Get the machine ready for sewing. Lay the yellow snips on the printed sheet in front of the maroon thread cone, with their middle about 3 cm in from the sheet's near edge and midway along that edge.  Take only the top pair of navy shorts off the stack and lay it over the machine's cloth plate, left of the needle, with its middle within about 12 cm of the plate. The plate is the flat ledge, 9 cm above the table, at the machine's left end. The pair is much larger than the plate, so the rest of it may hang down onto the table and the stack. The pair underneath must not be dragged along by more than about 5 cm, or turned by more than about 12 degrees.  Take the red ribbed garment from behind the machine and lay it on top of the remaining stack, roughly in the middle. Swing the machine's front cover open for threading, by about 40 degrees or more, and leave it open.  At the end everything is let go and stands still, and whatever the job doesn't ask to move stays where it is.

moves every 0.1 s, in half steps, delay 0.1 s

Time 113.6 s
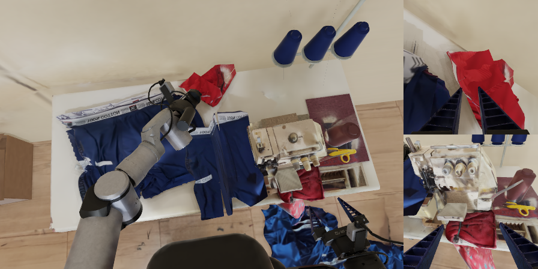C575 R600707249474541588596500528094e599625148 L496736352516565574569439539028e456659248

L498502498500500500472
L498502498500500500487
L496504500
L496502500
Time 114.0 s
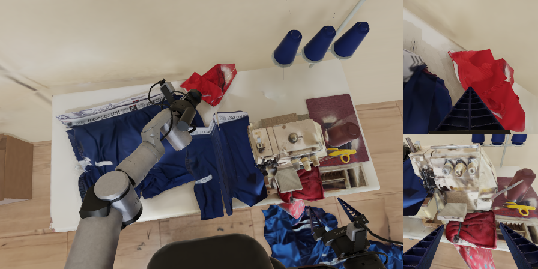C575 R600707249474541588596500528094e599625148 L496736352516565574569439539000e456659248

hold
hold
hold
hold
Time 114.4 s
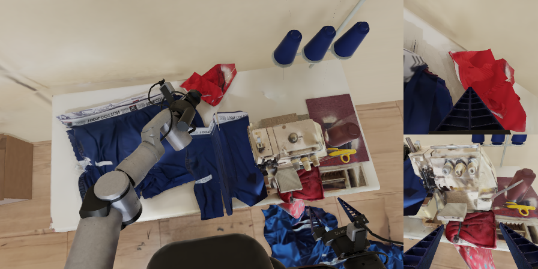C575 R600707249474541588596500528094e599625148 L496736352516565574569439539000e456659248

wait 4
L502496502502500500500
L503494506506500499500
L503494506506500499500
L504500504506500499500
L506502505506502499500
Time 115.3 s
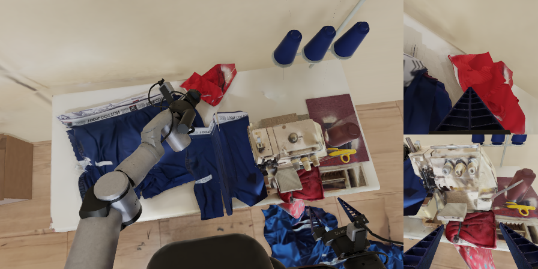C575 R600707249474541588596500528094e599625148 L496735353516562576569437537000e456660247

L506508499
L502508500
L502510500
L502508500
